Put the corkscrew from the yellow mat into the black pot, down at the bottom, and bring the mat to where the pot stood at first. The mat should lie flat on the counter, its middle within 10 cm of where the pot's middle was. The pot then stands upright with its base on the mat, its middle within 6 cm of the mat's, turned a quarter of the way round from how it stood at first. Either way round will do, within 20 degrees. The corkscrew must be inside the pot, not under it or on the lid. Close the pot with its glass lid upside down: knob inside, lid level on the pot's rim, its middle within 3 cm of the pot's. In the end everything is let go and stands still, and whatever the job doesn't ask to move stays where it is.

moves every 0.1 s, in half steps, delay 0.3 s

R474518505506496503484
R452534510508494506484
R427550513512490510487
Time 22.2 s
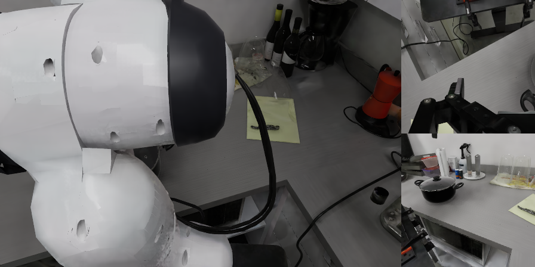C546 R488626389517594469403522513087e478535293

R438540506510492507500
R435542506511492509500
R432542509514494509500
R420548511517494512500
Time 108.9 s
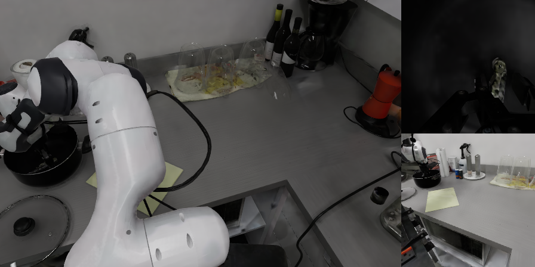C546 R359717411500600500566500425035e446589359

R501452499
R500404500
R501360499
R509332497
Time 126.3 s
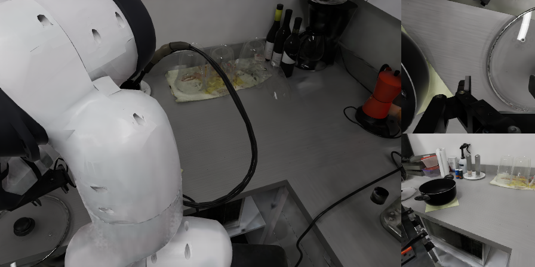C546 R393684354503600506414505450071e463539307

R420510479490526504500
R430512483490522504500
R437512488490520504500
R441512489490520504500
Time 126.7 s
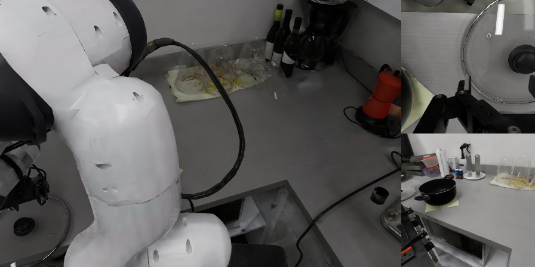C546 R381683349502600505406503466071e460541312

R447512490491518503500
R451512491491514503500
R456512491491512503500
R458510493491510503500
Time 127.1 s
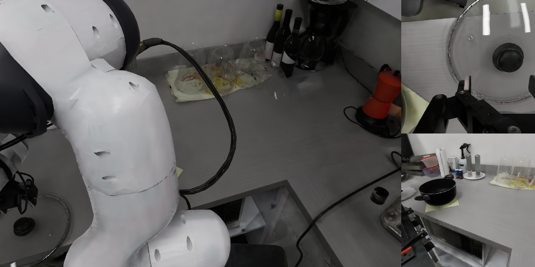C546 R373684346501600504403501477071e458542316

R461510493493510501500
R461510493493510501500
R465512494493508501500
R469512496492506500500
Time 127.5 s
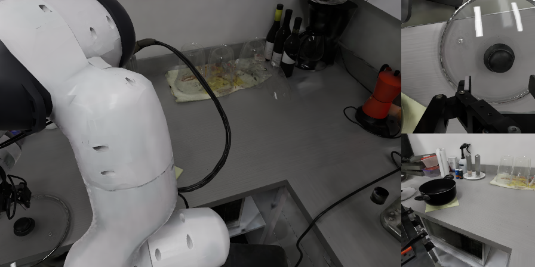C546 R370684345500600503402501482071e456543317

R475512499492504500500
R477512502493502501500
R479512501493502501500
R480512499493502501500
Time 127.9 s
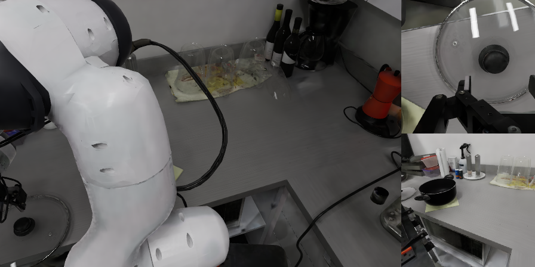C546 R368684344501600503401501484071e455544318

R483510499493502501500
R486508499
R492506500
hold
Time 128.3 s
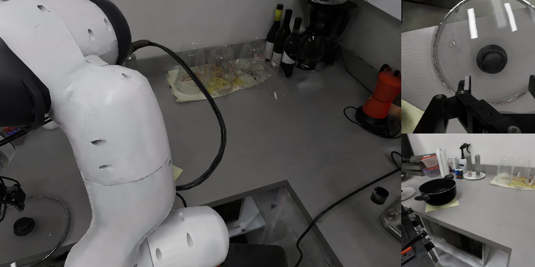C546 R367684344500600502401501485071e455545320

hold
R503496500
R504494502
R504494502
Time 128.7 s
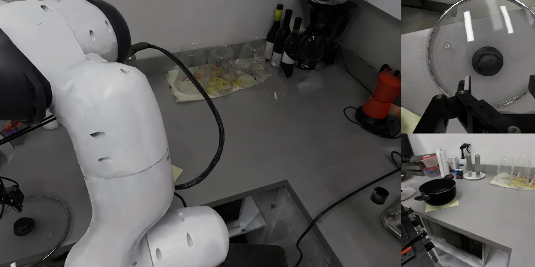C546 R365686344500600499401500486071e454546323

R504494502
R504494502
R504494502
R504496502
R503496500
R504498499
R503500497
R503500497
R504502496
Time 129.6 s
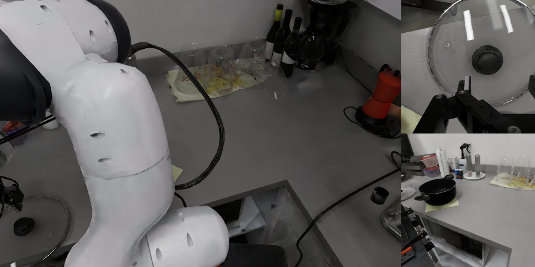C546 R365685344500600500401500486071e454546322

R503502497
R504532499
R503562500
R499580501
R490592498
R485592495496504504500
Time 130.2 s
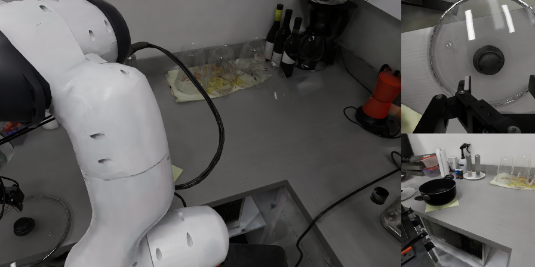C546 R366686345501600501401501485071e454546323

R482582498494504505500
R477570499496504504500
R474558502496504504500
R473548503497504506500
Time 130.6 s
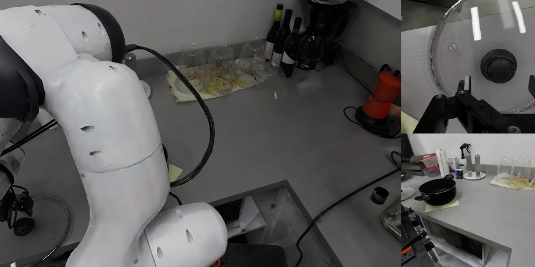C546 R369697345502600502401502484071e449551327

R474538502497504506500
R476536501497504506500
R477536502497504506500
R477536502497504506500
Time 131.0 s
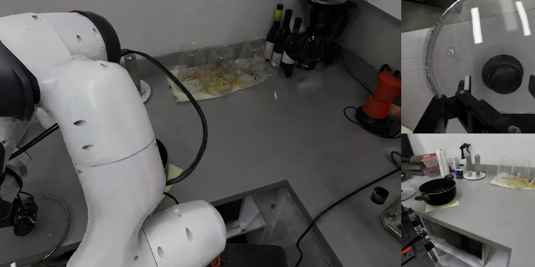C546 R368703345502600501401502483071e447554331

R479532501497504506500
R479532501496506504500
R479532501497506503500
R479528501498504504500
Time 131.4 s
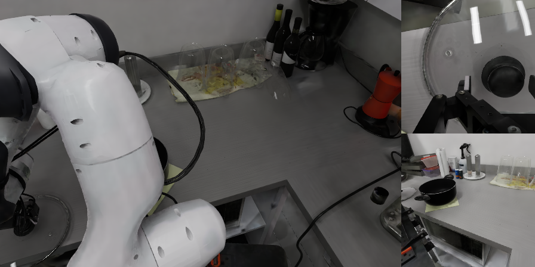C546 R368705345502600501401502483071e445555332

R477526499498504504500
R479522498498504504500
R479520501497504506500
R479520501497504506500
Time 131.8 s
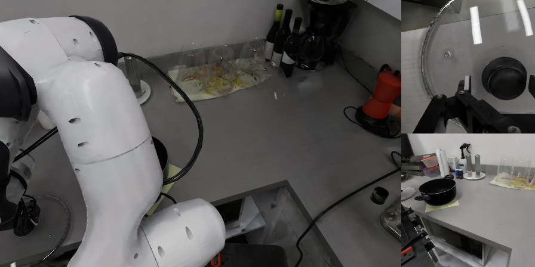C546 R368706345502600501401502483071e445556332

R480520502497504506500
R484518501
R489514500
R493508498
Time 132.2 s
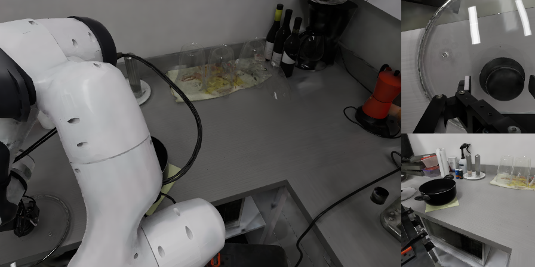C546 R367707345501600501401501484071e444557333

R496502498
hold
R501494501
R503494500
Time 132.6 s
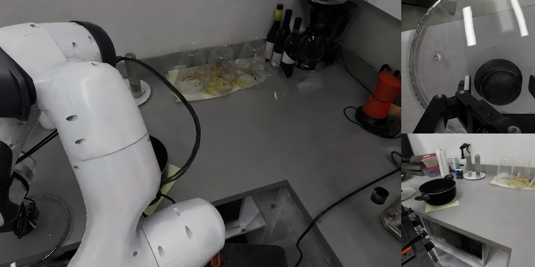C546 R365709345500600499401499485071e443559335

R504494502
R504496502
R504496502
R504496502
R504496502
R504496502
R504496502501500499460
R506496500501500499460
R504498499500500497460
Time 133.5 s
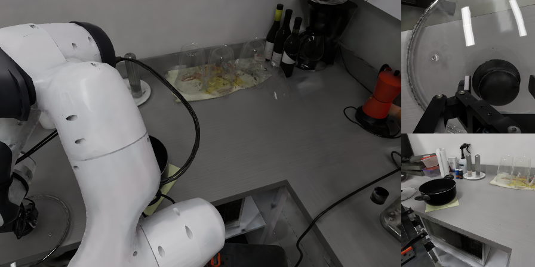C546 R365709345499600500401499485071e443559335

R506498497500500497460
R504500496499500499460
R504500496499500499460
R504500496499500499460
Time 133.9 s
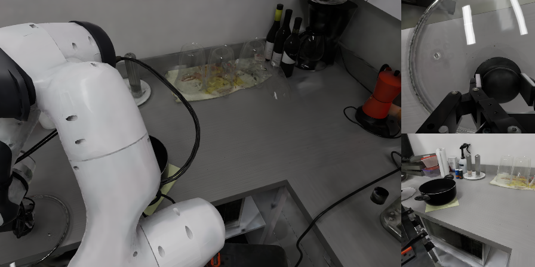C546 R365709345499600500401499485047e443559335

R504500496
R504500496
R504500496
R504500496
R504500496
R504500496
R504500496
R503500497
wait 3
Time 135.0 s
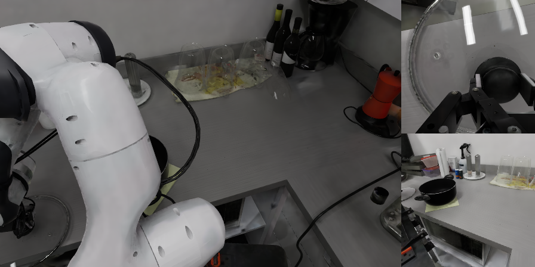C546 R365709345500600500401500486047e443559335

hold
R503456503
R507410504
R514368515
R516338529507498504490
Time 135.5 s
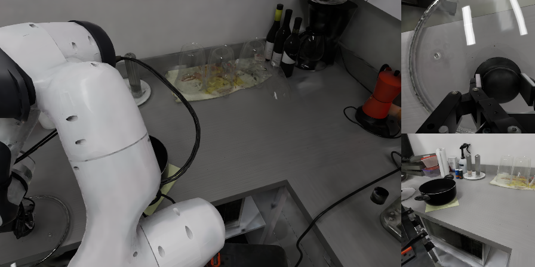C546 R366708344501600499401501486047e444557333

R524326541510498505490
R532328544511498506490
R548362551513498505490
R560394562513496505490
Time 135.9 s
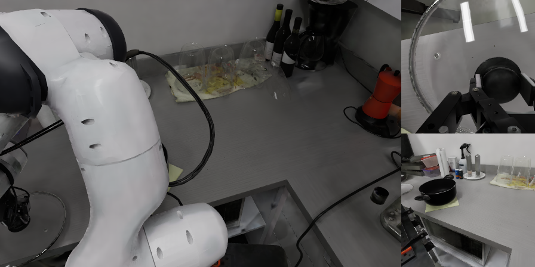C546 R368695344502600495401501486047e451551328

R556426560513496505490
R560452564510496505490
R561466569510496505490
R564474575508494506490
